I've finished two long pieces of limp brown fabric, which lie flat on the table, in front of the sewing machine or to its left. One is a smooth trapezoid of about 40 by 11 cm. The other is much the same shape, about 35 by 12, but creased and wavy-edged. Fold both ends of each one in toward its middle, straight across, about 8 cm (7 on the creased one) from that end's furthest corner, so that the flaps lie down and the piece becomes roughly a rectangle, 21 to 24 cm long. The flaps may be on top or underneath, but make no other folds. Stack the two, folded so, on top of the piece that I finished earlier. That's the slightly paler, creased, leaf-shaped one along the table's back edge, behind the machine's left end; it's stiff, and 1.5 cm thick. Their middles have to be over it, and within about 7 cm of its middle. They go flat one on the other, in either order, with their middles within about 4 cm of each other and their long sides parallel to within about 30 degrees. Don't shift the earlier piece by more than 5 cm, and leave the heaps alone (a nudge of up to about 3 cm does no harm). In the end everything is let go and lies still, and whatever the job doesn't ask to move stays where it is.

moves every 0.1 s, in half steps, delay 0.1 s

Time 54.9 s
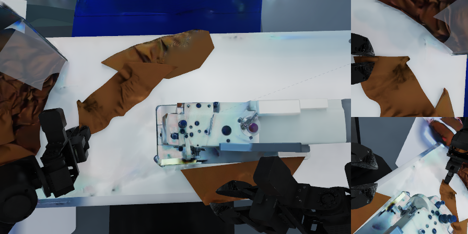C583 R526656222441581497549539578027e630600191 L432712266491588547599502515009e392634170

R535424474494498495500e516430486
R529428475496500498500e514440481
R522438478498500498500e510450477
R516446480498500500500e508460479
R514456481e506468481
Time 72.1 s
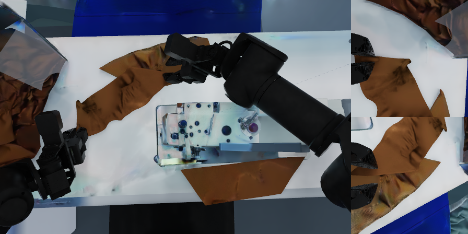C583 R496708310445582515524499597027e573611239 L430712265491588547599502515009e391632169

R490506497502494500500
R490508495500494500500
R492508495500494500500
R494506497
R496508498
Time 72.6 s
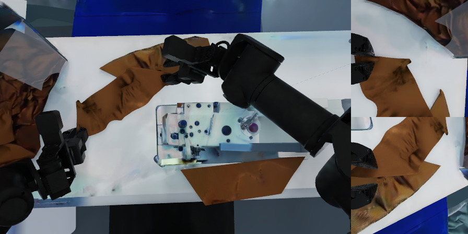C583 R494709309444582513521498598027e571611238 L430712265491588547599502515009e391632169

R498508498
R498510498
R498510500
R498508498
R498504498
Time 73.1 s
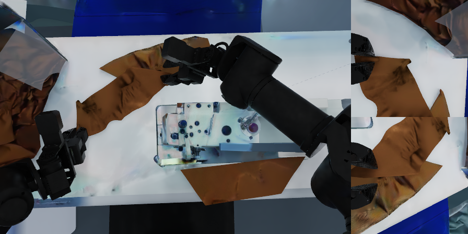C583 R494711309444582513520498598027e570612238 L430712265491588547599502515009e391632169

hold
hold
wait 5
R500500500500500502473
R500500500500500502473
R502500500500500500481
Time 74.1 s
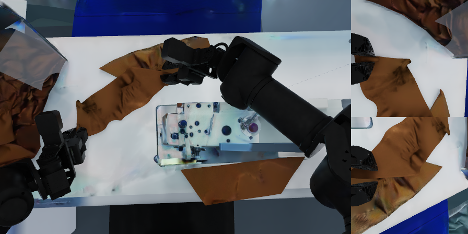C583 R494711309444582513520498598014e569613238 L430712265491588547599502515009e391632169

R502500502500500500492
R502500502500500500492
R502500502500500500492
hold
hold
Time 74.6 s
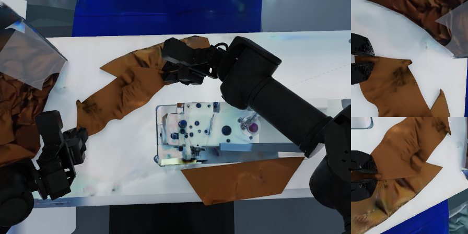C583 R494711309444582513520498598009e569613238 L430712265491588547599502515009e391632169

hold
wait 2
R498490500502500496492 L502488502500502502493
R498480498503502492492 L504478502498504502493
R496472500503502490492 L506470505
R494470499503500490492 L503468508498502502493
